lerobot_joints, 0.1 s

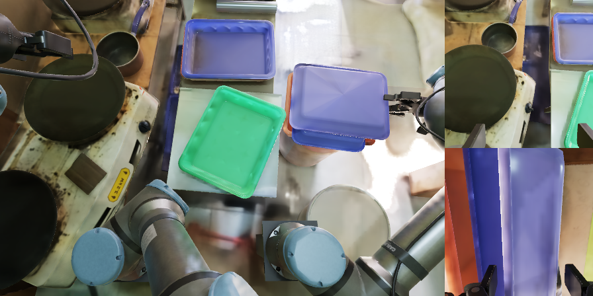R joints -136 -165 -50 -122 149 109, 509 -631 41, 27 94 -19, 4 18 98, 70. L joints -46 -55 -111 -86 73 41, 370 287 529, 44 -2 -90, -1 -100 2, 88. Camera 40 -51 945, 31 2 -95, -1 -100 -2
{"right_j1.pos": -136.4, "right_j2.pos": -164.5, "right_j3.pos": -50.1, "right_j4.pos": -122.5, "right_j5.pos": 148.8, "right_j6.pos": 108.8, "right_grip.pos": 79, "left_j1.pos": -46.2, "left_j2.pos": -54.9, "left_j3.pos": -110.8, "left_j4.pos": -86.2, "left_j5.pos": 73.0, "left_j6.pos": 41.1, "left_grip.pos": 100}

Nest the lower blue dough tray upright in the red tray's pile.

{"right_j1.pos": -136.3, "right_j2.pos": -164.3, "right_j3.pos": -50.1, "right_j4.pos": -122.6, "right_j5.pos": 148.9, "right_j6.pos": 108.8, "right_grip.pos": 80, "left_j1.pos": -46.2, "left_j2.pos": -54.9, "left_j3.pos": -110.8, "left_j4.pos": -86.2, "left_j5.pos": 73.0, "left_j6.pos": 41.1, "left_grip.pos": 100}
